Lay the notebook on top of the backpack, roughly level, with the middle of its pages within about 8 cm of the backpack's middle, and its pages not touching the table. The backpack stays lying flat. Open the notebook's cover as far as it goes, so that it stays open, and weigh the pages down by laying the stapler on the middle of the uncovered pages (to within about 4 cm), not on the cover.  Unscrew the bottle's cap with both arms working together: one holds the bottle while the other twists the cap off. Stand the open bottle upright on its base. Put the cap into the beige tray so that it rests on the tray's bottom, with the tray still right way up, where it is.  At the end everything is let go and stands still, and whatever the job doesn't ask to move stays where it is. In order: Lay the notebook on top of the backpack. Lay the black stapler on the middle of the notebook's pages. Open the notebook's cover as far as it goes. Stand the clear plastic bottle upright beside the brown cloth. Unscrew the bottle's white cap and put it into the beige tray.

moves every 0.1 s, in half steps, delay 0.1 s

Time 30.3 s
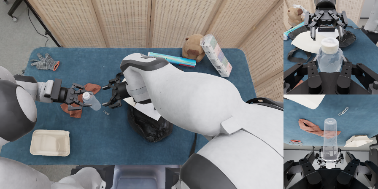C569 R451679318414550494507500400075e538561250 L436683317591542498498500400050e426561263

hold
hold
R498500500500500500510 L502500498498500500530
R496502500500500500510 L500498498498500500530
R496504500500500500507 L498498500500500500530
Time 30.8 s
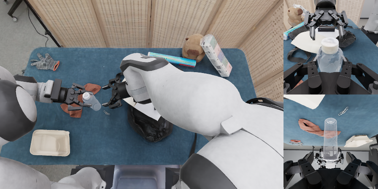C569 R451678318414550494507500400085e538561250 L437683317591542498498499400057e426561263

R496506500 L498498500500500500523
R494504500 L494486500501500516514
R494504500 L492474498500500532506
R484510501 L494460500500500542500
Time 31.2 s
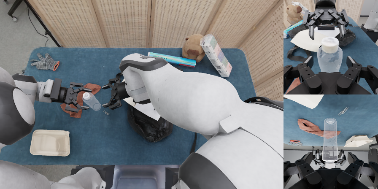C569 R450679318414550494507500400085e537561251 L435681318585552498497500400079e425558255

R476516499 L496462494500500540500
R468520500 L492476494500500540500
R470518500 L496476496500500538500
R472516502 L500484498500498538500
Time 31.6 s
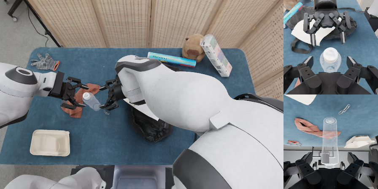C569 R445682318414550494507499400085e535563253 L434674317567574498497500400080e423551233

R472518500 L500494498500498538500
R470518500 L502500498500500540500
R470518500 L502498498500500540500
R472516502 L500496498502498538500
